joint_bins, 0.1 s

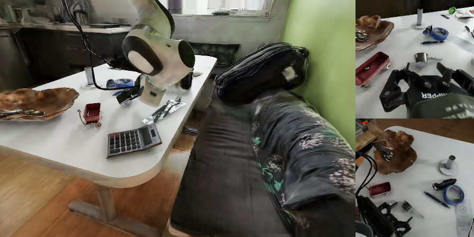R joints -11 52 -3 -92 61 111 34, 623 38 33, 0 80 -59, 100 1 1, 88. Camera 265 -509 318, 66 55 -51, 65 -76 3

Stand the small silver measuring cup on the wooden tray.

136 119 125 118 126 143 132 255
